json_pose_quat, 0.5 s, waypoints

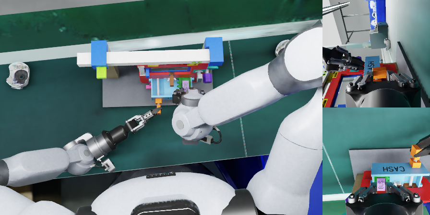R 359 -106 144, 45 -4 -89, 8 100 0, 19. L 311 -14 95, 43 -90 1, 3 0 -100, 30. Camera 120 -3 1273, 17 -2 -99, -11 -99 0
{"right": {"position": [0.359, -0.106, 0.144], "rotation": [0.229, 0.042, 0.972, -0.009], "gripper": 0.019}, "left": {"position": [0.311, -0.014, 0.095], "rotation": [0.165, -0.147, 0.687, -0.692], "gripper": 0.030}}

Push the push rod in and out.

{"right": {"position": [0.366, -0.106, 0.133], "rotation": [0.224, 0.038, 0.974, -0.007], "gripper": 0.000}, "left": {"position": [0.312, -0.014, 0.095], "rotation": [0.165, -0.148, 0.687, -0.692], "gripper": 0.000}}
